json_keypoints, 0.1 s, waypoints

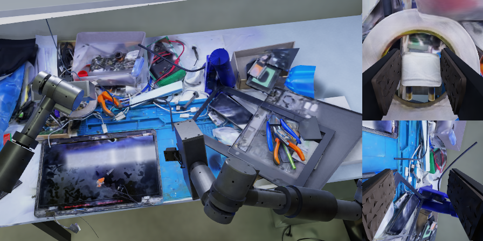R 424 9 172, 81 11 -58, 57 8 82, 47. L 664 298 47, 47 -1 -88, -4 -100 -1, 35. Camera 39 61 912, 50 -7 -86, -14 -99 0
{"right": {"points": [327.3, -4.7, 241.3, 405.1, 5.8, 144.5, 443.6, 11.3, 199.3]}, "left": {"points": [607.3, 299.4, 152.9, 662.3, 270.1, 46.6, 664.8, 325.6, 47.1]}}

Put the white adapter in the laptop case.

{"right": {"points": [327.4, -4.4, 241.4, 405.4, 5.7, 145.0, 443.3, 11.2, 198.8]}, "left": {"points": [605.3, 298.9, 170.8, 660.2, 274.3, 64.4, 662.2, 320.5, 64.8]}}
